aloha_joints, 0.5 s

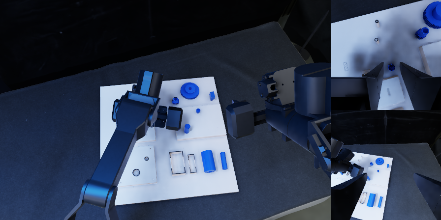R joints 0 71 73 -44 0 1, 355 -252 268, 75 0 -66, -1 -100 -2, 86. L joints -32 141 122 -46 -3 -5, 493 -52 37, 39 -19 -90, -44 -90 -1, 29. Camera 150 11 771, 42 -14 -90, -30 -95 0
[-0.564, 2.459, 2.137, -0.804, -0.053, -0.094, 0.33, -0.006, 1.234, 1.274, -0.766, -0.005, 0.015, 1.00]

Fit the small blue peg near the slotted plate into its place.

[-0.564, 2.470, 2.126, -0.790, -0.053, -0.094, 0.34, -0.006, 1.234, 1.274, -0.766, -0.005, 0.015, 1.00]
